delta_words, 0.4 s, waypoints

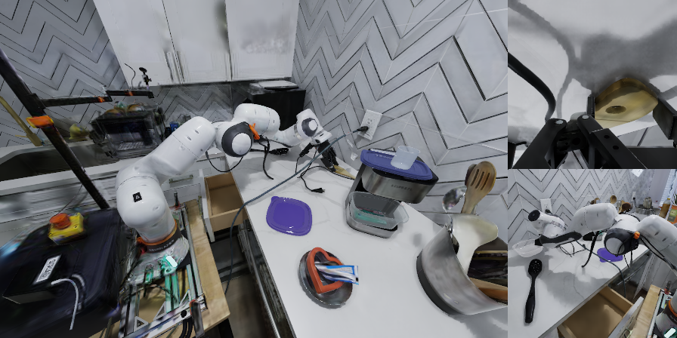R 431 502 721, 53 77 -36, 57 -1 82, 60. Camera 515, -1 57 82, 100 2 0

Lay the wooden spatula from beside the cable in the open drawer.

R left 152 up 71 away 46 ccw 20 close 40
